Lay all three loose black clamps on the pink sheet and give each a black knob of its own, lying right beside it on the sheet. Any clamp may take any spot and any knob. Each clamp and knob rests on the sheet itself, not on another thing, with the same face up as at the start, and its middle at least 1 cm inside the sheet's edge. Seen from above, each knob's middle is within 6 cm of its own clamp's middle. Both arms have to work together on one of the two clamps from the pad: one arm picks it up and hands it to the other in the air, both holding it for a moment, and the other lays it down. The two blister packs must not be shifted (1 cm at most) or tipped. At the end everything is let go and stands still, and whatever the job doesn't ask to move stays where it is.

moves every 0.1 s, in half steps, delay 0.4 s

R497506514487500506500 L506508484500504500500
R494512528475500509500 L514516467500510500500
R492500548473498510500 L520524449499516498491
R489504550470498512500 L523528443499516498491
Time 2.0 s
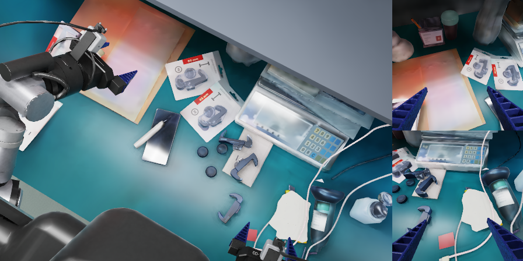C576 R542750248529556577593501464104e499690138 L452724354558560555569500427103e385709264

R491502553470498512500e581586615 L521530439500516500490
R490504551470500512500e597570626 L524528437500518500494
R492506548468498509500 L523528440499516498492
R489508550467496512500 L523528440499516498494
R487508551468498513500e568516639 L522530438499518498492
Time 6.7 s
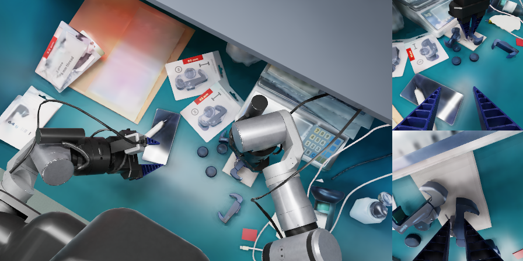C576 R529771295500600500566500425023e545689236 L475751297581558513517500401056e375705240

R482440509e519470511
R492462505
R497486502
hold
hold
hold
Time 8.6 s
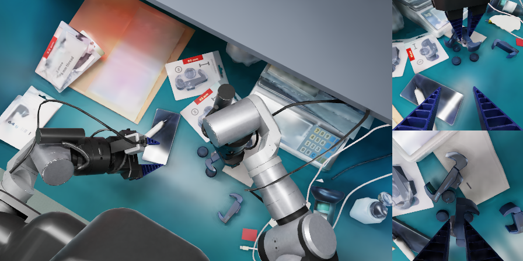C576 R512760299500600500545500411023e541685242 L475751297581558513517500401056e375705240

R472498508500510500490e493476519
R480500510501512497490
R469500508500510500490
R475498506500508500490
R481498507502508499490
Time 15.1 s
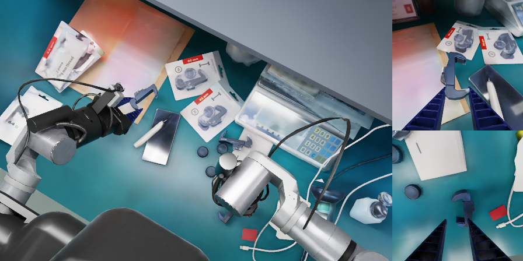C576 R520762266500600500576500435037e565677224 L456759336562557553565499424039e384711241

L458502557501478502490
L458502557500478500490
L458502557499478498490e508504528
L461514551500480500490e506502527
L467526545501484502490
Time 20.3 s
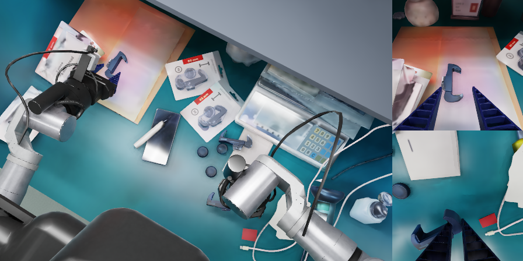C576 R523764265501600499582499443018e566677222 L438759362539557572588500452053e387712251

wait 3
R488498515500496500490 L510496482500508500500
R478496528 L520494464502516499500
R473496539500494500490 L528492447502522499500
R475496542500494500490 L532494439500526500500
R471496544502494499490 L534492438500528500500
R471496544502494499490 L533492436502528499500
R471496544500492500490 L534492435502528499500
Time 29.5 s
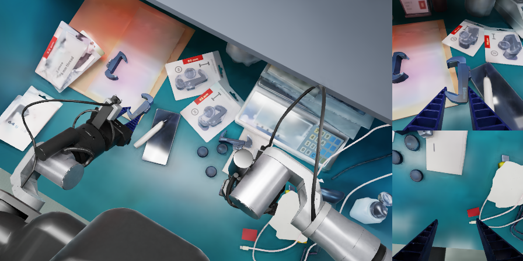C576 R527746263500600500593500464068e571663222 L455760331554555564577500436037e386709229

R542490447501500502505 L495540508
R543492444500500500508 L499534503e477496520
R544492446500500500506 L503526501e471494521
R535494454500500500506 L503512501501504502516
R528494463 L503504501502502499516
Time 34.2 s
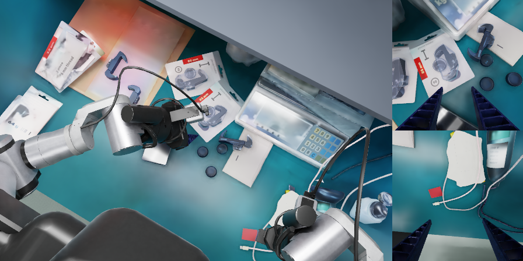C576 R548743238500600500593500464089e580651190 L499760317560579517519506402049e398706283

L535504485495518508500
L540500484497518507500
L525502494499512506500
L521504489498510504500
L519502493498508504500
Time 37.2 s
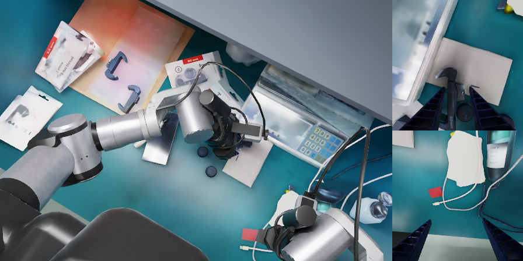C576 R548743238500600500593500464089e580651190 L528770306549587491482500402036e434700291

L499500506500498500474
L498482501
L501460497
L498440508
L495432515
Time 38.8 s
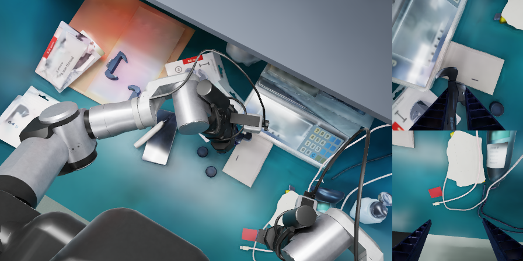C576 R548743238500600500593500464089e580651190 L526759310549587493486500401026e430696297

L455502552500474500490
L455502552500472500490
L455500552500472500490
L455502552500472500490
L456500554500474500490
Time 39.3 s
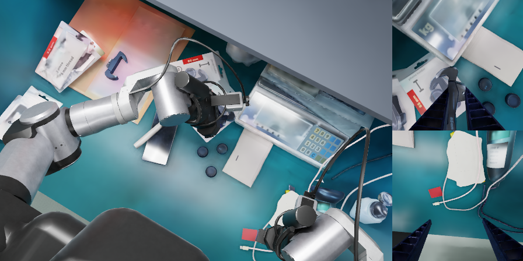C576 R548743238500600500593500464089e580651190 L515759323550587505510500400026e421697297

L455500552500474500490
L455502555500472500490e481506493
L455502552500472500490e483508492
L455502552499472498490
L455504552499472498490
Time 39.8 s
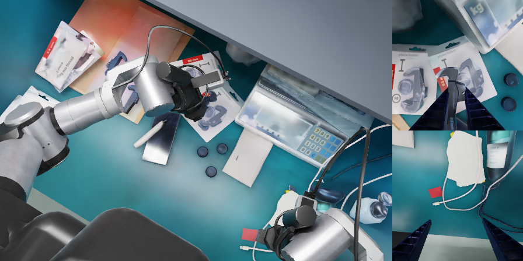C576 R548743238500600500593500464089e580651190 L503759336547587517534500406026e414698297

L451504557500470500490
L454504554500472500490
L452502555500472500490
L452504555500472500490
L453502556500472500490
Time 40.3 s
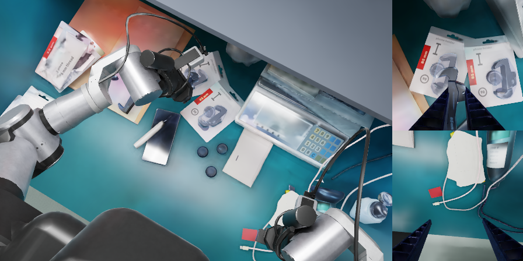C576 R548743238500600500593500464089e580651190 L492759350542586528557499418026e410698296

L454502554500472500490
L455500555500472500490
L456502557500472500490
L460514552501474502490
L464526544500478500490
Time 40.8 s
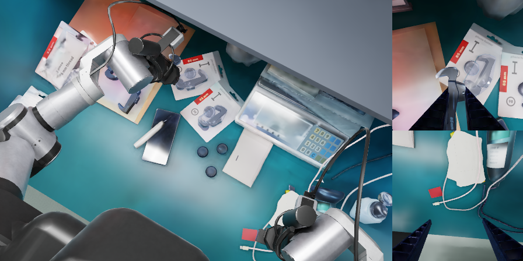C576 R548743238500600500593500464089e580651190 L480760363533587537575499434026e409697297

L482540521499488498490
L494544509
L503538498
L501530497
L502516499500502500516
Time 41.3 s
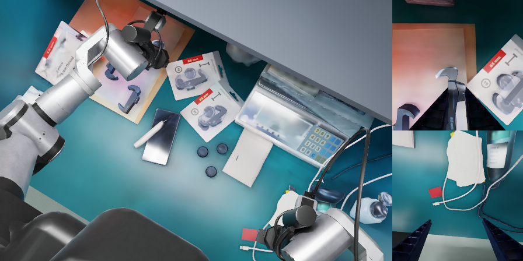C576 R548743238500600500593500464089e580651190 L470764375524587544588500452026e411696298

L502506499500502500516
L503500501500500500514
hold
L502482499
L502466499
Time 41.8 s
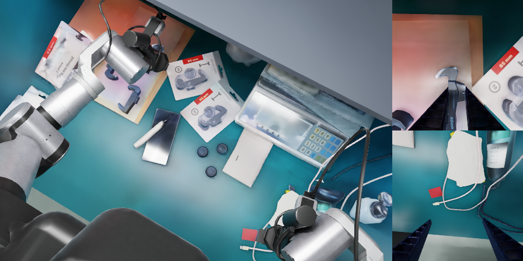C576 R548743238500600500593500464089e580651190 L470771376524587544588500452033e413697297

L504446495
L507440488
L507462493
L503488498
hold
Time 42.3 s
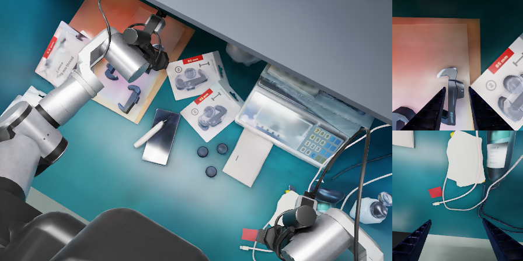C576 R548743238500600500593500464089e580651190 L470766375524587543588500453041e412697298

hold
L506500480500504500500
L513500461500508500500
L521502444500514500500
L525500434500516500500
L525500432500516500500
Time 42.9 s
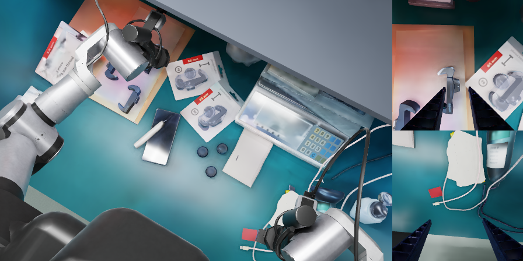C576 R548743238500600500593500464089e580651190 L471760373524587544588499452041e410696298

L525500432500516500500
L527502431500516500500
L529502430500516500500
L530502428500516500500
L529502430500516500500
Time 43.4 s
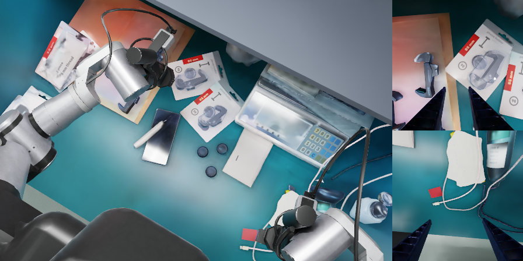C576 R548743238500600500593500464089e580651190 L477760359529587540581499442041e405700294

L527502428500516500500
L527500428500516500500
L529500427499516498500
L527500428499516498500
L527502428500516500500
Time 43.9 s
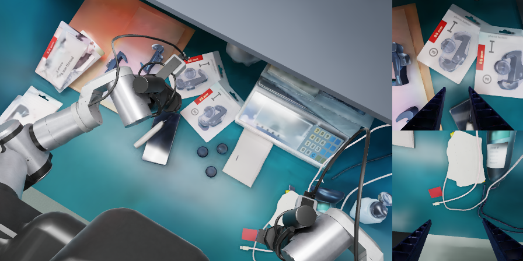C576 R548743238500600500593500464089e580651190 L483761341534587536573500431041e403703289

L529502430500516500500e507518474
L527504428499516498500e509518473
L527506431499514498500
L517506456500510500500
L516506461500508500500
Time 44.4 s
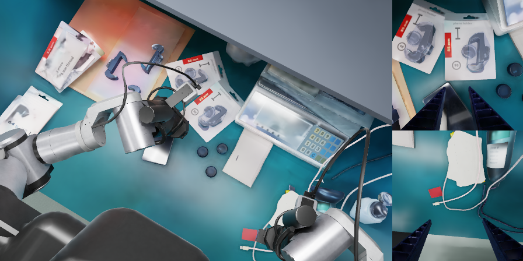C576 R548743238500600500593500464089e580651190 L490761324539587531563500422041e403706285

L514506463500508500500
L517506456497510499500
L511504472500506500500
L508504476500506500505
L508504476500504500505
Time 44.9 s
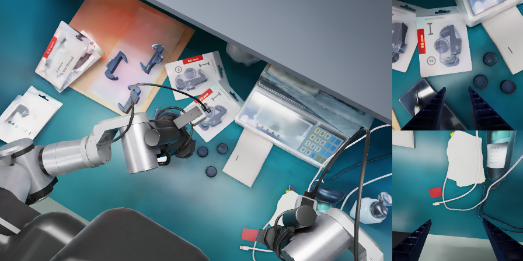C576 R548743238500600500593500464089e580651190 L495762311542586528555500416041e404709280

L509504480500504500500
L507504481
L506504487500504500500
L505504485
L506502487
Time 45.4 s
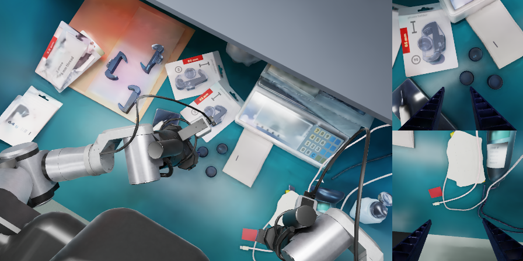C576 R548743238500600500593500464089e580651190 L497763305543587526550500414045e405710279

L507502486499504498500
L505500490
L501500494
hold
hold
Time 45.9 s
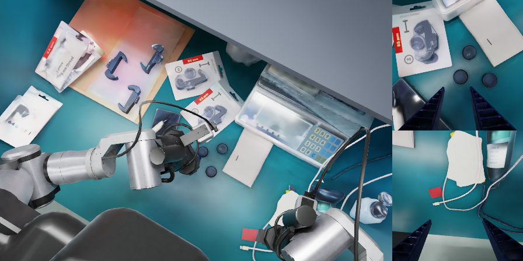C576 R548743238500600500593500464089e580651190 L498764302543587525548500413045e406711278

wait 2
L510514501
L518526505
L517532508
L514530507
L512530507
L510528505
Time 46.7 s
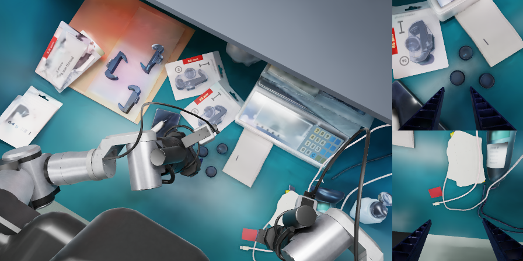C576 R548743238500600500593500464089e580651190 L499766301544586524547500412045e406711277

L505516504500498500460
L503504501500498500460
L503500501500500500468
L502502499500500500471
L500502500500500500471
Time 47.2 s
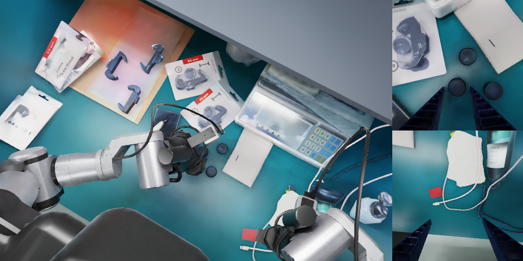C576 R548743238500600500593500464089e580651190 L502773303544586524547500412039e409712277

L500502500500500500471
L500484500
L500464500
L499444510
L495438518
L498460515
L503484508
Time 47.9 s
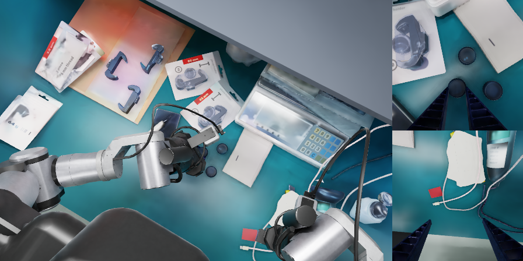C576 R548743238500600500593500464089e580651190 L502772302544587523548500412030e409712277

hold
hold
L489492519500496500490
L479486535500492500490
L470486553502488499490
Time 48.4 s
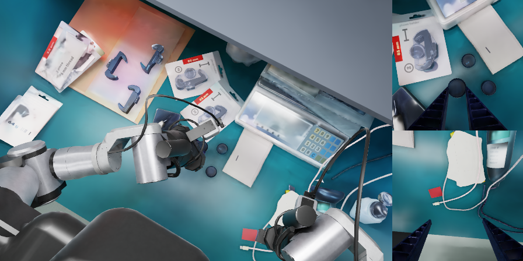C576 R548743238500600500593500464089e580651190 L502763304544587524548500412030e409710280

L467488557500488500490
L462494563500488500490
L463498564501488502490
L461500565501486502490
L462500563500486500490
L463500564500486500490
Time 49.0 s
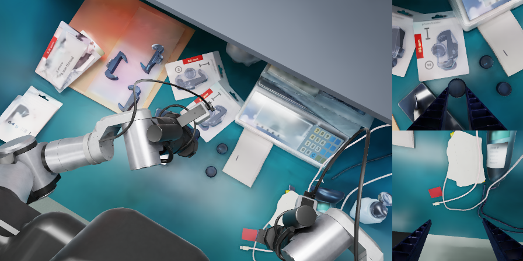C576 R548743238500600500593500464089e580651190 L496760314543586527554499416030e406708282

L462502563500486500490
L462502563500488500490
L461500565500488500490
L461500565501486502490
L463500564503486501490e497494507
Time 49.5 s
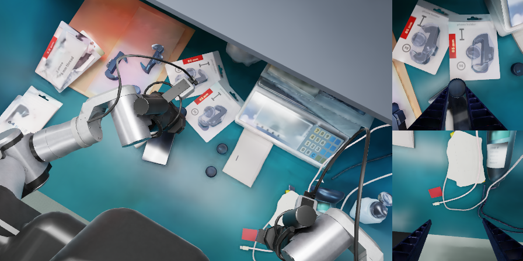C576 R548743238500600500593500464089e580651190 L486760330539587531564499423030e401705286

L463500561500486500490
L462502563500486500490
L461500565500488500490
L463500564500488500490
L461498565500486500490
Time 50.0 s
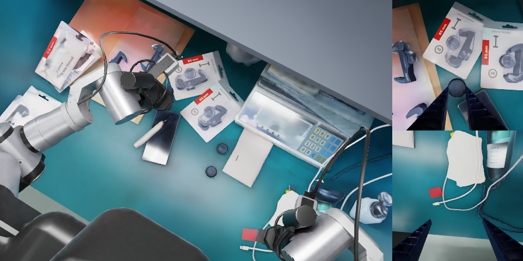C576 R548743238500600500593500464089e580651190 L477760345535587536572500430030e399702288

L462500563500486500490
L460500564503486501490
L460500564500486500490
L463500564500486500490
L461498565500486500490
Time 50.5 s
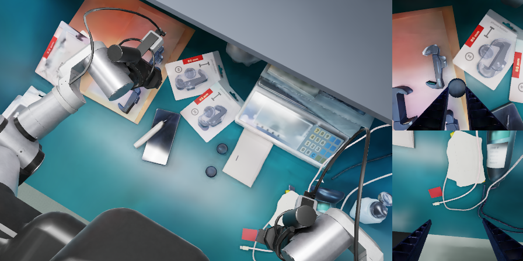C576 R548743238500600500593500464089e580651190 L468760361531587539579499439030e399699292

L465514556500488500490
L469526551501490502490
L483542525
L495550508
L499544498
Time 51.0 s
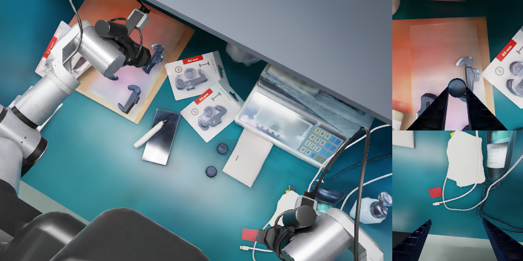C576 R548743238500600500593500464089e580651190 L459761376526587542585500448030e402696296

L499532498
L500514500500500500514
L501506497500500500511
L500500500500500500509
hold
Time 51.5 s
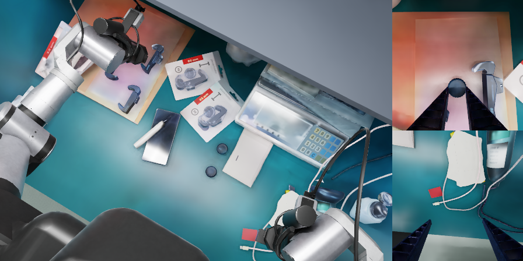C576 R548743238500600500593500464089e580651190 L456770381524587543587500451030e406696298

L500484500
L500464500
L505446497
L510444489
L507464493
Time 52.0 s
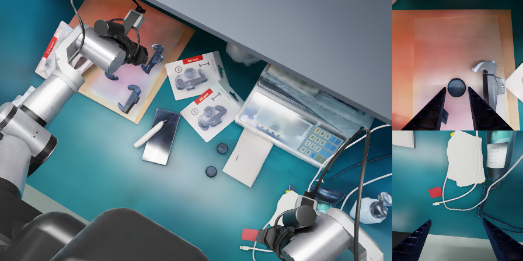C576 R548743238500600500593500464089e580651190 L456771381524587543587500451040e406696297

L502488499
Le503508493
hold
hold
hold
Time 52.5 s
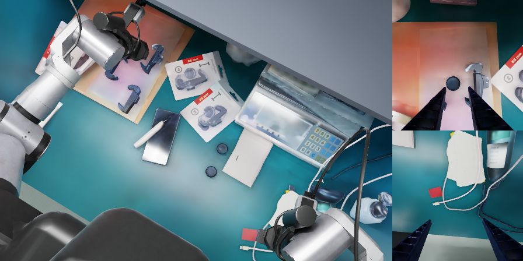C576 R548743238500600500593500464089e580651190 L457761379525587543587500451040e403695298

hold
hold
hold
hold
hold
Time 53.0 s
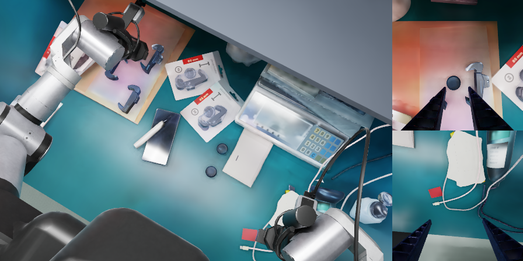C576 R548743238500600500593500464089e580651190 L457761379524587543587500451040e404695297

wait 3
L512500485500504500500
L523500469500508500500
L535500454499514498500
L539500446500516500500
L542502443500516500500
L543502441500516500500
L541500445500516500500
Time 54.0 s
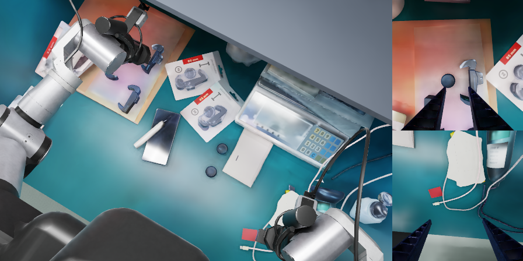C576 R548743238500600500593500464089e580651190 L460761375526587542585500447040e403697296

L543500444500516500500
L540500444500516500500
L542502443500516500500
L543502444500516500500
L542502443499516498500
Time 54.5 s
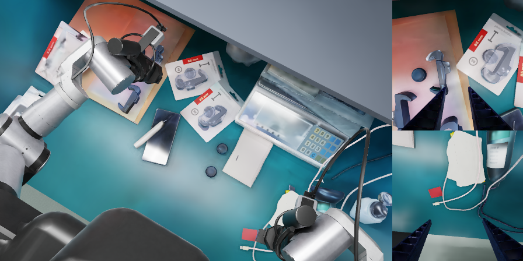C576 R548743238500600500593500464089e580651190 L470761362532587538577500436040e402700292

L540500444499516498500
L540500444500516500500
L543500444500518500500
L542502443500516500500
L540500444500516500500e516514485
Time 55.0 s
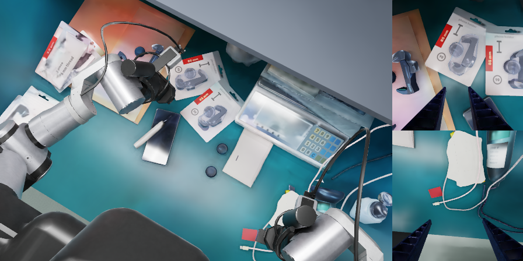C576 R548743238500600500593500464089e580651190 L480761348537587533567500426040e403703289

L542500443500516500500
L540500444500516500500
L542500443500516500500
L543500444500516500500
L543500444500518500500
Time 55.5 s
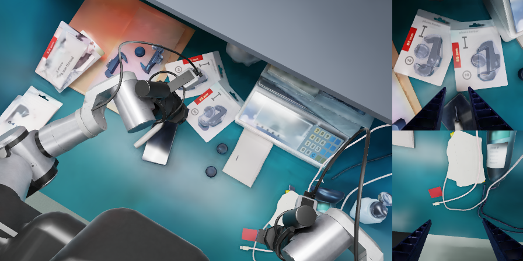C576 R548743238500600500593500464089e580651190 L491761334542587528556500417040e406706286

L541502445500518500500
L542504447500516500500
L526502467500510500500
L520504473500508500500
L520506473500508500500
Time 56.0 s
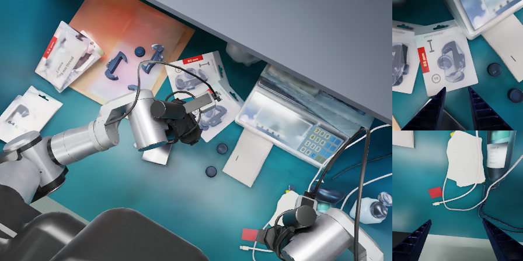C576 R548743238500600500593500464089e580651190 L501761319545587521543500410040e411708284

L524508468500510500500
L516506480502506499500
L514504484500504500506
L512504485500504500506
L510506486
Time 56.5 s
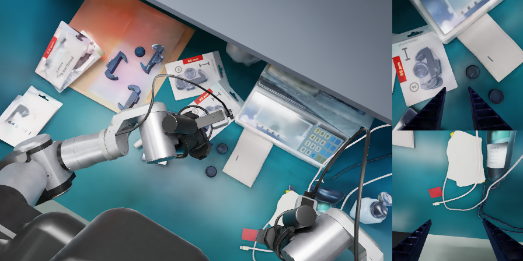C576 R548743238500600500593500464089e580651190 L507762310547587517535500406040e414709283

L508506490500504500500
L508504490
L508504490500504500500
L509502492
L507504493
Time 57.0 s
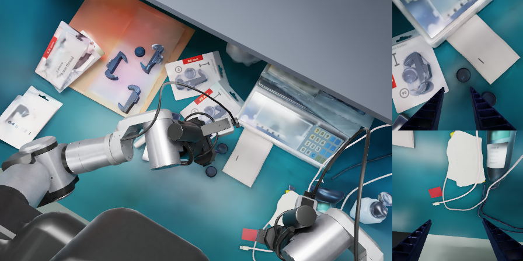C576 R548743238500600500593500464089e580651190 L511763306548586516531500405045e416710282

L505502497
hold
hold
hold
hold
